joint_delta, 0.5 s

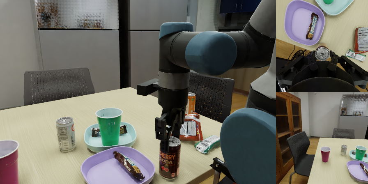R joints -202 -92 149 -147 -90 -37, 330 9 104, 0 0 -100, 26 -97 0, 58. Camera 17 401 389, 72 -63 -28, -66 -75 0

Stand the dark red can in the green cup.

R505422460620500494456
